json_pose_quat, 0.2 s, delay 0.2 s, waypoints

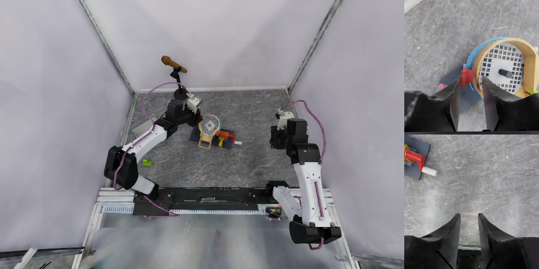R 213 -296 238, 71 5 -70, 8 -100 1, 27. L 370 57 212, 61 -67 -44, -73 -68 2, 27. Camera -173 0 971, 50 5 -87, 1 -100 -5
{"right": {"position": [0.213, -0.296, 0.238], "rotation": [0.009, -0.921, -0.038, -0.387], "gripper": 0.027}, "left": {"position": [0.370, 0.057, 0.212], "rotation": [0.220, 0.778, -0.334, 0.484], "gripper": 0.027}}

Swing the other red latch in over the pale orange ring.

{"right": {"position": [0.212, -0.296, 0.238], "rotation": [0.009, -0.921, -0.039, -0.387]}, "left": {"position": [0.365, 0.053, 0.214], "rotation": [0.226, 0.775, -0.337, 0.484]}}
